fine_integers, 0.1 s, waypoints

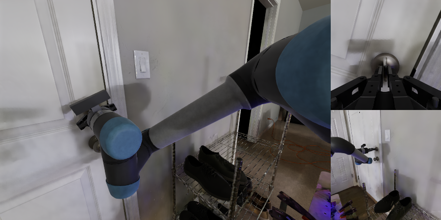R 676 513 347, 100 7 0, 7 -93 35, 8. Camera 154 553 466, 79 -55 -26, -58 -81 -4
67566,51344,34701,20418,4450,20684,754

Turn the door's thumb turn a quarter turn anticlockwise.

67243,51427,34728,18498,7125,18917,46
